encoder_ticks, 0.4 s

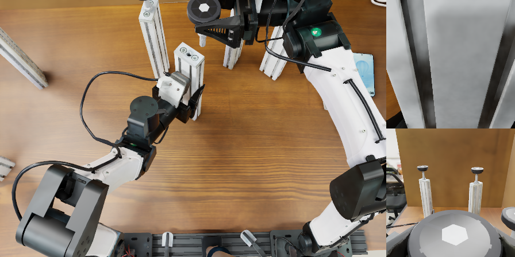R joints 14 104 100 1 -78 -1, 393 20 436, -4 100 0, 100 4 -2, 57. L joints -23 93 32 49 13 2, 390 41 176, 79 -58 -20, -59 -81 0, 61. Camera 28 32 911, 31 1 -95, -2 -100 -2
2210,3236,3189,2060,1164,2034,57,1787,3101,2409,2602,2196,2075,61

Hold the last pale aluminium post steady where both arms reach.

2213,3238,3194,2054,1160,2026,44,1787,3101,2409,2603,2196,2075,44
